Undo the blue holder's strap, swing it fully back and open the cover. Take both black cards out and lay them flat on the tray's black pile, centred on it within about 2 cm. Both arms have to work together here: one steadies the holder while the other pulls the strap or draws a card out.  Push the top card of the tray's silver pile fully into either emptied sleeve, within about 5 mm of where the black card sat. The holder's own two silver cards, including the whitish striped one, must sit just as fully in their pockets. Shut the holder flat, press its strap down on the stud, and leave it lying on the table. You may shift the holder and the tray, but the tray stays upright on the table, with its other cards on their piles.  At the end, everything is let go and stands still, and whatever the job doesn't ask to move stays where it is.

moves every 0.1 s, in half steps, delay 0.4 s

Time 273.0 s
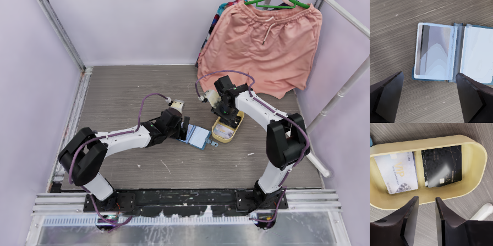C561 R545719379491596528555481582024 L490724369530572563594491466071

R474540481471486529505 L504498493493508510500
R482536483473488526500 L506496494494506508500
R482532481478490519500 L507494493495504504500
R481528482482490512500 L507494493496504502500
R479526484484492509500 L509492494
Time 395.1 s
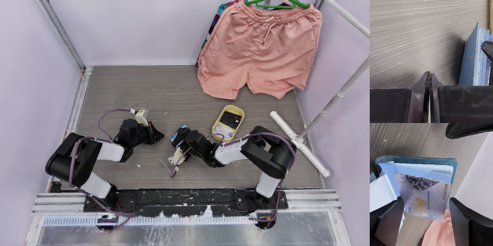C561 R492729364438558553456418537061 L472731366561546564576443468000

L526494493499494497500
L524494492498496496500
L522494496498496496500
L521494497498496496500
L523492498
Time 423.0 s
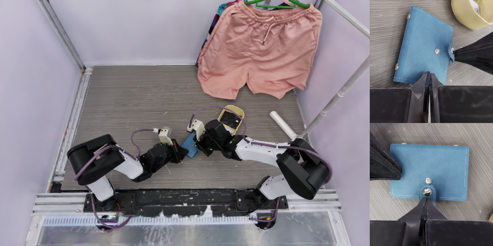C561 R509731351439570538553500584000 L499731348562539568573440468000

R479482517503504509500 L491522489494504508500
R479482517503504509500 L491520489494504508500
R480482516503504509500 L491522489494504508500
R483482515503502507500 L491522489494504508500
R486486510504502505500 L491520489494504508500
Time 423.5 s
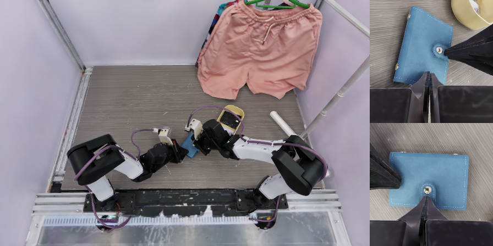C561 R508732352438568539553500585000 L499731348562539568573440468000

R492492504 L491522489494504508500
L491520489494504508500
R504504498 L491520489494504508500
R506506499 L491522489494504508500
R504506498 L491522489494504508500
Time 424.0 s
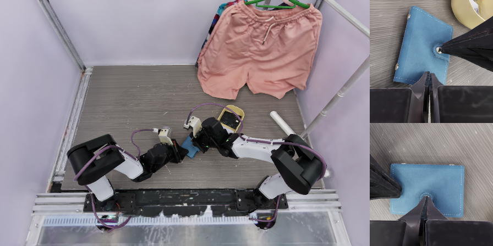C561 R505729354436565541554500584000 L499731348562539568573440468000

R504506498 L491522489494504508500
R504504498 L491520489494504508500
R504504498 L491522489494504508500
R504504498 L491520489494504508500
R504504498 L491520489494504508500
R504504498 L491520489494504508500
R505508496 L491522489494504508500
R506512494 L491522489494504508500
R506516494 L491522489494504508500
R507520493 L491520489494504508500
R508524491 L491522489494504508500
R509526489 L491522489494504508500
R508524491 L491522489494504508500
R508522491 L491520489494504508500
R507518493 L491520489494504508500
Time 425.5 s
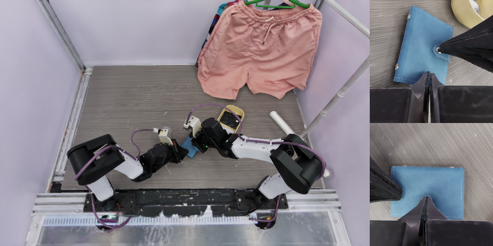C561 R505730354436565542555500584000 L499731348562539568573440468000

R506516494 L491520489494504508500
R507516493 L491520489494504508500
R507516493 L491520489494504508500
R508516491 L491522489494504508500
R508516491 L491522489494504508500
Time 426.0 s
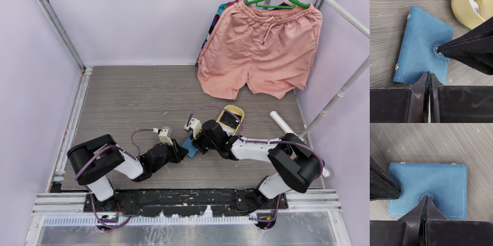C561 R505731354436564542555500584000 L499731348562539568573440468000

R508516491 L491522489494504508500
R508516491495500497500 L491520489494504508500
R508516491495500497500 L491520489494504508500
R508514491495498497500 L491522489494504508500
R507514490495498497500 L491520489494504508500
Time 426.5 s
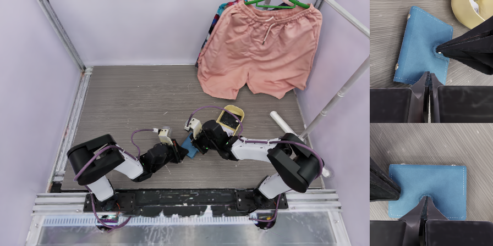C561 R505731354435563542555500584000 L499731348562539568573440468000

R508514491496498495500 L491520489494504508500
R508516491496500495500 L491520489494504508500
R508516491496500495500 L491522489494504508500
R508516491495500497500 L491522489494504508500
R509518489493500496500 L491520489494504508500
R509522489493500496500 L491522489494504508500
R511524488494498494500 L491522489494504508500
R511528488494498494500 L491520489494504508500
R513528487494500494500 L491522489494504508500
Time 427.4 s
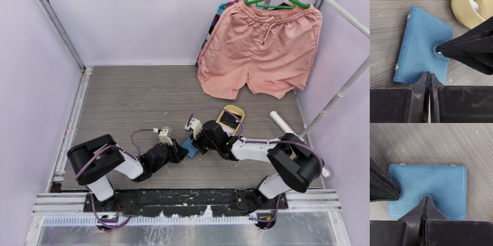C561 R505732354435563542555500584000 L499731348562539568573440468000

R513528487494500494500 L491522489494504508500
R513528487493500493500 L491520489494504508500
R512528486493498493500 L491520489494504508500
R512528486491498492500 L491520489494504508500
R512528486491498492500 L491522489494504508500
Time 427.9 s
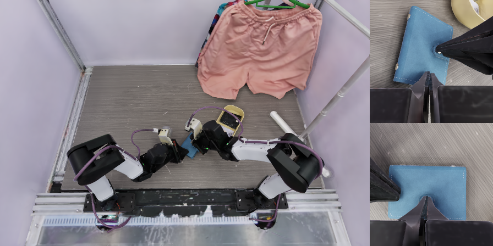C561 R505731354434562543555500584000 L499731348562539568573440468000

R512528486491500492500 L491520489494504508500
R513528487491500492500 L491520489494504508500
R513528487491500492500 L491522489494504508500
R513528487491500492500 L491522489494504508500
R512528486491498492500 L491520489494504508500
R512528486491498492500 L491520489494504508500
R512528486491498492500 L491520489494504508500
R513528487491500492500 L491522489494504508500
R513528487491500492500 L491522489494504508500
R509506489491500492500 L491520489494504508500
R507482493491500492500 L491522489494504508500
R510462492491500489500 L491520489494504508500
R511442491489498488500 L491520489494504508500
R515440488491498489500 L491520489494504508500
R516444491494498491500 L491522489494504508500
R518458491495500489500 L491520489494504508500
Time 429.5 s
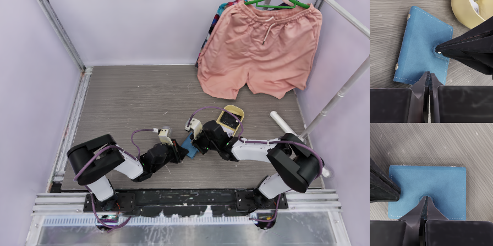C561 R505731354435563542555500584000 L499731348562539568573440468000

R521470490495500489500 L491522489494504508500
R515468496498500492500 L491522489494504508500
R510460499501498496500 L491520489494504508500
R509456504502498497500 L491520489494504508500
R507454504504498498500 L491520489494504508500
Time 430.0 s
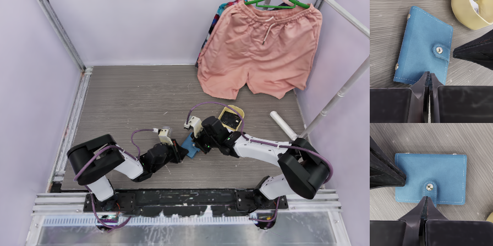C561 R508728351441572537555502584000 L499731348562539568573440468000

R502456508 L491522489494504508500
R499458512506500502500 L491522489494504508500
R496460514508500503500 L491522489494504508500
R494458516509500504500 L491520489494504508500
R493458517508500506500 L491520489494504508500
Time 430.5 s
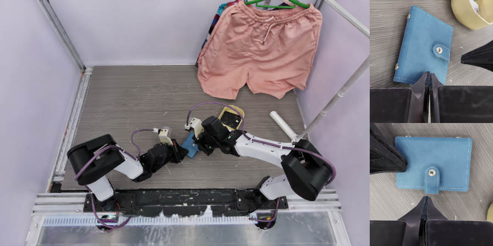C561 R512728348445577533554503584000 L499731348562539568573440468000

R491458518508500506500 L491522489494504508500
R492462516508500506500 L491522489494504508500
R495476511507500504500 L491522489494504508500
R502494504 L491522489494504508500
R506504499 L491520489494504508500
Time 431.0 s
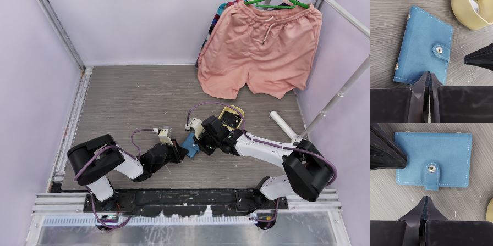C561 R512726348446577533554502584000 L499731348562539568573440468000

R504506498 L491520489494504508500
R502506497 L491522489494504508500
R501506498 L491522489494504508500
R501504498 L491522489494504508500
R501504498 L491520489494504508500
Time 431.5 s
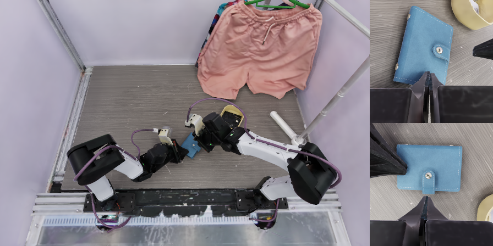C561 R511722350444575536554501584000 L499731348562539568573440468000

R501504498 L491520489494504508500
R501504498 L491522489494504508500
R501504498 L491520489494504508500
R501504498 L491520489494504508500
R501478498 L492494490494496508500
R501450498 L492466490494488508500
R520438520500498493500 L493440493494480508500
R534428547505498489500 L496414499499474502500
R535448545505498489500 L503412517504474493500
R547478538499496483500 L518394538513472480500
R551502536496492478500 L527386547519474472500
R559504551497492476500 L533380548519476467500
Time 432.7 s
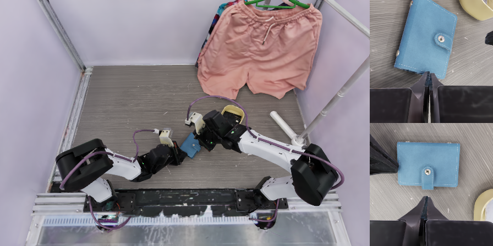C561 R513717351446576536555500583000 L496732343557550565580446472000

R540502541498492482500 L540376548523478462500
R538502540499488483500 L546376550525482459500
R539500543499488483500 L547384548526484457500
R552500559499490480500 L547388548526486457500
R538500547498492484500 L550386548525486454500
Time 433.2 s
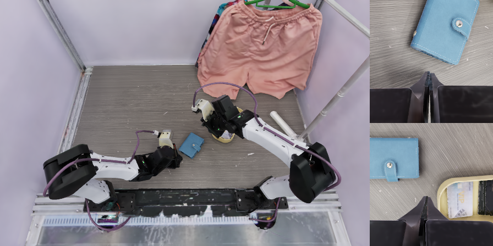C561 R525713364457581540557490582000 L492732340544561566588456481000

R538500544499490483500 L552386549525486454500
R542502545501490481500 L549390545524488456500
R556500561500492478500 L547406538521492461500
R546500550499494483500 L536432526515496469500
R544506549499492480500 L527456518512498479500
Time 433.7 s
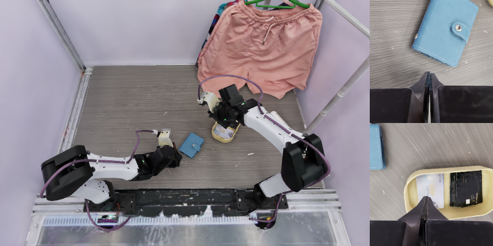C561 R533713373464584540553484583000 L492729342543559569588455483000

R544512549500492478500 L521470512508500484500
R542512549499494480500 L518476509506500487500
R546524554500496486500 L513482506504502491500
R539530550499496490500 L509490504502502494500
R526526541499496494500 L506496502
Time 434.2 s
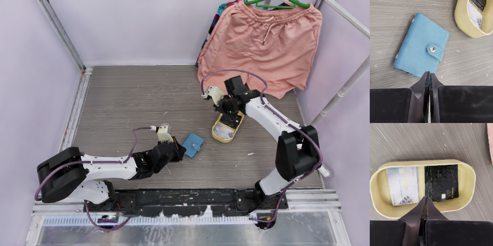C561 R541713382471587540550478584000 L496720346546549574583447483000

R516526542 L504500498
R507520540504494501500 L502504497
R504520541503496502500 L502506497
R503518538 L502506497
R500518533 L502506497
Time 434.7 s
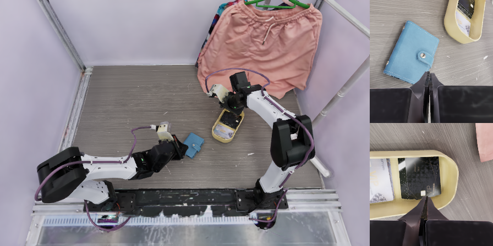C561 R550719389479590538547475585000 L498717347549544576580443482000

R494508527504496505500 L499506497
R492506523504496505500 L499504497
R492506523503496507500
R492512523501496506500
R494518523501496506500
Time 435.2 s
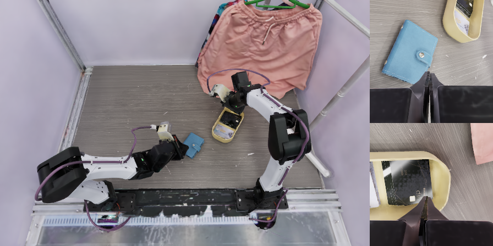C561 R553723393480590538546474585000 L498717346550544575579442481000

R493514522501498506500
R491506518501498506500
R490502515501498506500
R489502512499496504500
R489502512498496506500
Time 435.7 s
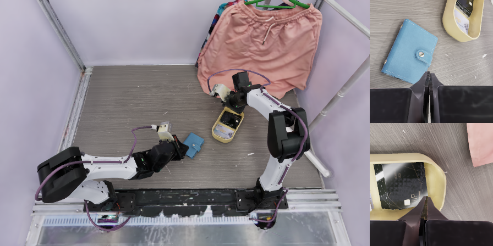C561 R554725396480590539546473585000 L499717346550544575579442481000

R489502512498498506500
R490502508
R493502503
R496500499
hold
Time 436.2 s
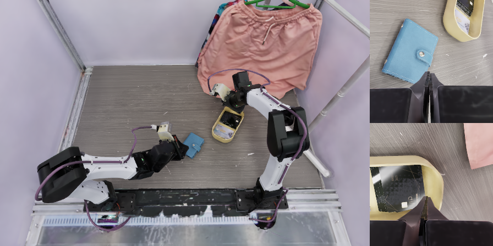C561 R554725397479589540546473585000 L498717346550545574580442481000

hold
hold
R501502496
R501502496
hold
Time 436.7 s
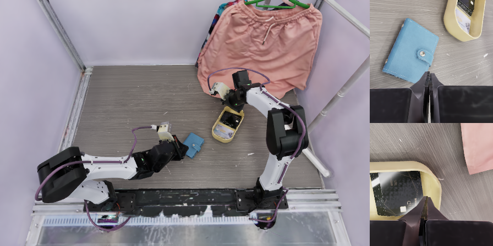C561 R553725398477589540546474585000 L498717346550545574580443481000

R501502496
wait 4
R506512502501500496500
R514520504500502493500
R520530506499502490500
R525536509499504487500
R522528510499502490500
R522524510502502489500
R522520510504502491500
R519514511506502492500
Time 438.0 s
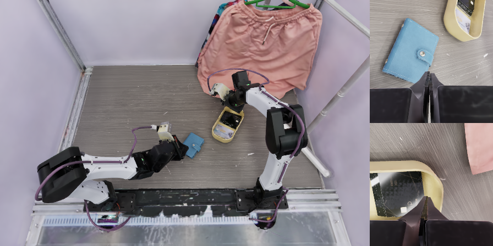C561 R553727398478590538546475585000 L498717346550545574580443481000

R516518508503500492500
R517524504502500494500
R515526503
R513528502
R513528499
